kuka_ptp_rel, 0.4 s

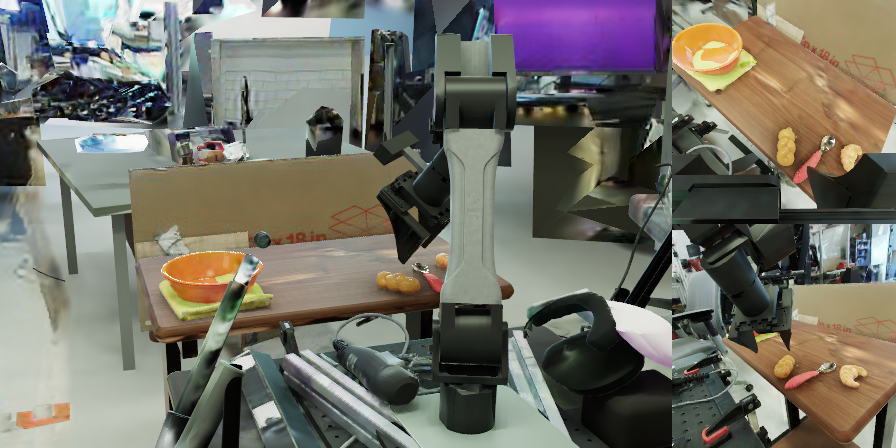R joints -21 112 86 -41 -32 -58, 431 -102 81, 50 38 -78, 67 -74 8, 73. Camera -768 369 501, 92 -26 -28, -27 -96 0

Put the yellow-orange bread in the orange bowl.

PTP_REL {A1 -1.61, A2 1.86, A3 1.68, A4 -0.59, A5 -1.18, A6 0.09}
GRIP(72.8)
